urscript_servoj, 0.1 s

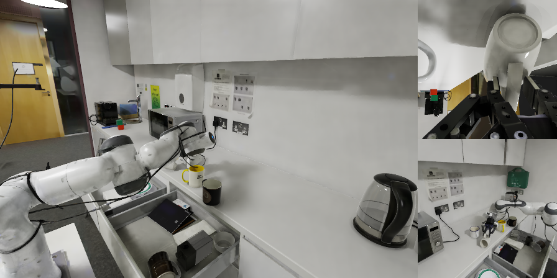R joints -29 74 67 -59 -4 98 -97, 691 244 73, -32 79 -53, -93 -36 2, 34. Camera 82 -775 580, 64 70 -31, 74 -67 2
servoj([-0.4994, 1.2885, 1.1614, -1.0269, -0.0745, 1.7087, -1.6846])
rq_move(155)

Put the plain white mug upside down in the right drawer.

servoj([-0.5094, 1.3027, 1.1775, -1.0384, -0.0603, 1.7136, -1.7038])
rq_move(156)
